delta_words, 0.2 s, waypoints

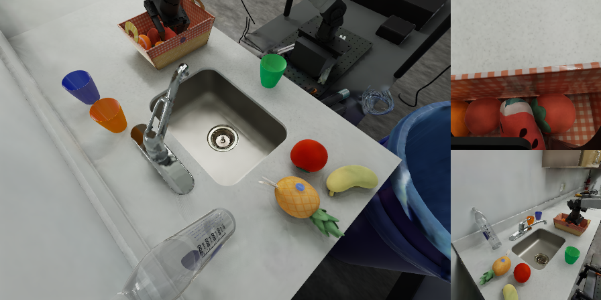R -190 486 694, -38 86 33, 80 12 59, 64. Camera 515, 0 89 45, 100 0 0

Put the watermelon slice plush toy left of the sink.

R right 0 tipnear 1 close 41
